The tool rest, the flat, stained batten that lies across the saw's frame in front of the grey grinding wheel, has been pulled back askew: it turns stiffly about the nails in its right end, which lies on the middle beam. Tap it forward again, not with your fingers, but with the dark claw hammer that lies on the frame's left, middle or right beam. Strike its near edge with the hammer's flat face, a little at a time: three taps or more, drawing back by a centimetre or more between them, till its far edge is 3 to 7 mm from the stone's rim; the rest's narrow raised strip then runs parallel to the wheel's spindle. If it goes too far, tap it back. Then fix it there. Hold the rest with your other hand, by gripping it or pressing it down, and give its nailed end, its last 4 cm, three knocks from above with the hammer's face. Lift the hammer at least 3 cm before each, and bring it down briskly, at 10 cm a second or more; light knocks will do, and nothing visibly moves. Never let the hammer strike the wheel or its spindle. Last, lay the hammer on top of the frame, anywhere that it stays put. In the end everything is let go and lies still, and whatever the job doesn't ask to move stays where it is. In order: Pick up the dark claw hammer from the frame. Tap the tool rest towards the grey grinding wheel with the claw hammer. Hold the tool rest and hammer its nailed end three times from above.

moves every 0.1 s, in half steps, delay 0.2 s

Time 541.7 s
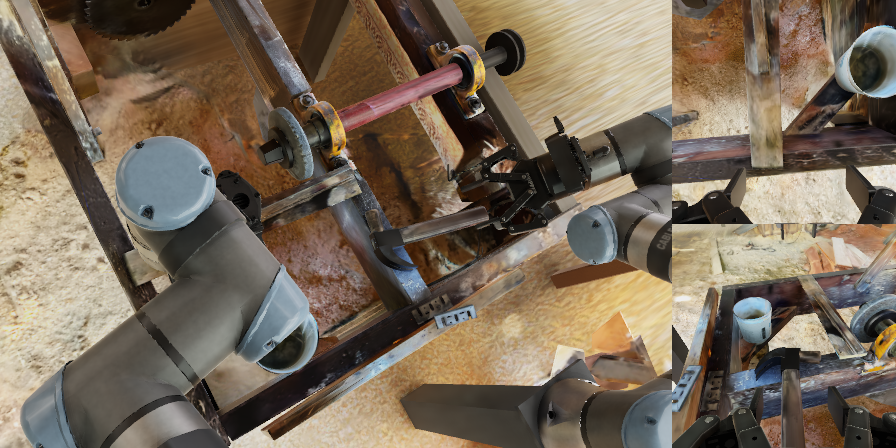C568 R604688316424559472467502594062 L493684287500600500545500411088

hold
hold
hold
hold
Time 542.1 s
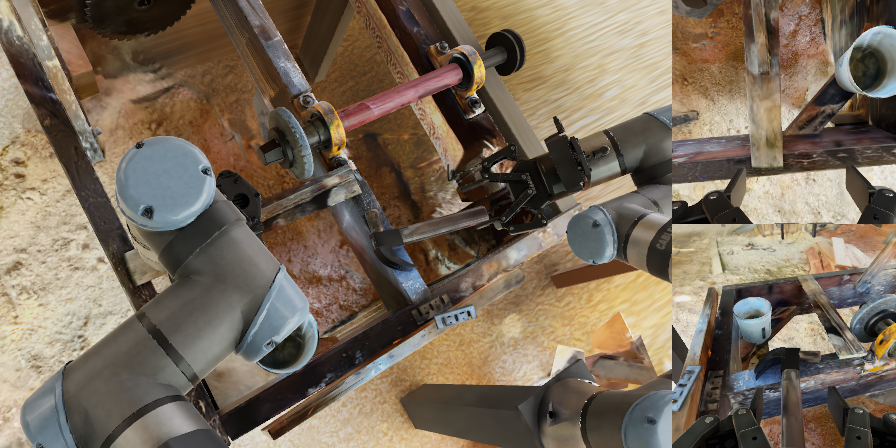C568 R604688316424559473467502594062 L493684287500600500545500411088

hold
hold
hold
hold
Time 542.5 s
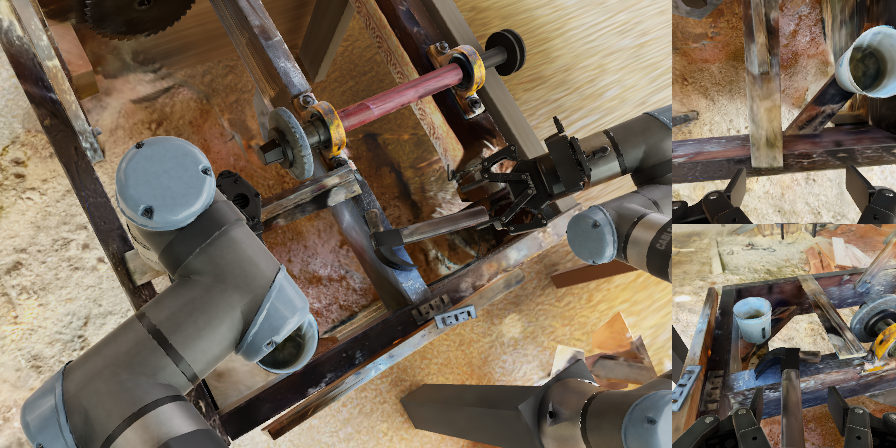C568 R604688316424559473467502594062 L493684287500600500545500411088

done
